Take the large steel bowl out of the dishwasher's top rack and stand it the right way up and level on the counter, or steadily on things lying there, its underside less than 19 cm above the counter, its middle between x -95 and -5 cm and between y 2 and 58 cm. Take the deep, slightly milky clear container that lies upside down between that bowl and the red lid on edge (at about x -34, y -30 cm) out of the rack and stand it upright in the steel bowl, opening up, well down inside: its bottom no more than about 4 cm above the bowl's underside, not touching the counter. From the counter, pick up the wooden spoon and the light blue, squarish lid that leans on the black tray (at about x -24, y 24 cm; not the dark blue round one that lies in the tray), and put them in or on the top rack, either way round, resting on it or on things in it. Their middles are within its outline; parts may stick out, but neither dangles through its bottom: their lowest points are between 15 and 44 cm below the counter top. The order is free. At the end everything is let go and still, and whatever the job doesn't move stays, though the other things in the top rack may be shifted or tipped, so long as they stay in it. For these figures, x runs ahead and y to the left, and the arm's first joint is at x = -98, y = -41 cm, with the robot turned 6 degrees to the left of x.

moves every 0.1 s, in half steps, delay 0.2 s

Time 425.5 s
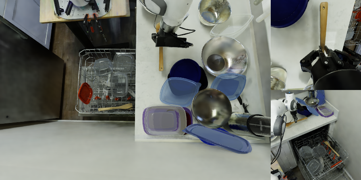C581 R541675342500600500400500502020e448577413

R445484479498512504490
R434480477498514504490
R422476475496520505490
R414478478496526505490
R407480477494528506490
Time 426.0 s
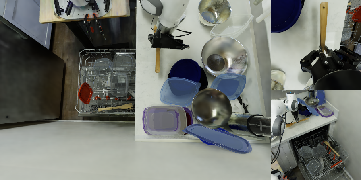C581 R534674339498600498400498506020e446575413

R422486484494524506490
R421488482494524506490
R419490482493526507490
R408492476491528508490
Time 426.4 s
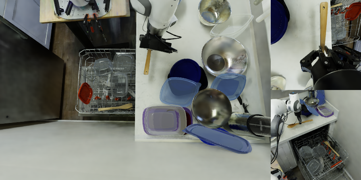C581 R522671335495600496402496518020e442570415

R422492480491522508490
R418492477491522508490
R417492476490524511490
R409492474490526511490
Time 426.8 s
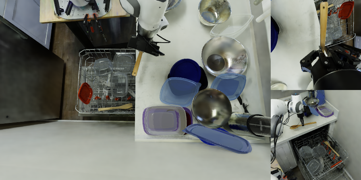C581 R511670331492600495405494530020e438566417

R425494478490522511490
R423494477489522509490
R419496474489524509490
R411496472489526509490
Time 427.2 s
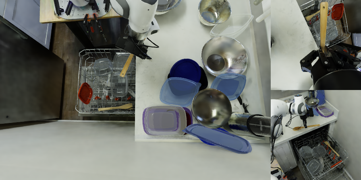C581 R499670328487599493410491542020e434564419

R424496476491522508490
R422496475489522509490
R419498474490522511490
R412500471488524512490
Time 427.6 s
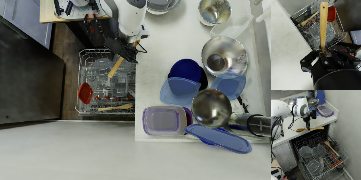C581 R487670324483598492416490553020e431562420

R429500475490520511490
R426504475489522509490
R423506474489524509490
R414510470488526512490
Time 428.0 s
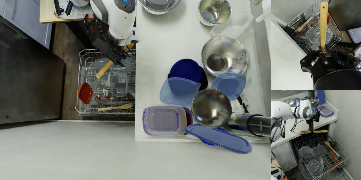C581 R475670321478597492423488562020e429561420

R426508475490520511490
R426512475489520509490
R425516473489522509490
R417522471488526512490
